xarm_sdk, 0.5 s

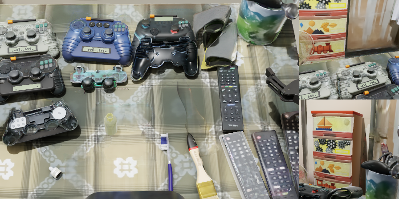R 431 -312 133, 92 28 -27, 30 -95 2, 66. L 426 308 129, 77 -26 -59, -29 -96 4, 66. Camera 12 6 873, 43 -4 -90, -3 -100 3
right.set_servo_cartesian([431.5, -312.5, 132.7, 175.1, -74.1, 22.1])
right.set_gripper_position(850)
left.set_servo_cartesian([426.5, 308.1, 129.4, 176.3, -53.7, -14.1])
left.set_gripper_position(850)

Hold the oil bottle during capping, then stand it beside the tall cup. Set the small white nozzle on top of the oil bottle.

right.set_servo_cartesian([416.6, -282.5, 122.3, 175.1, -73.6, 26.4])
left.set_servo_cartesian([412.0, 290.7, 125.9, 170.0, -44.6, -3.2])
left.set_gripper_position(786)
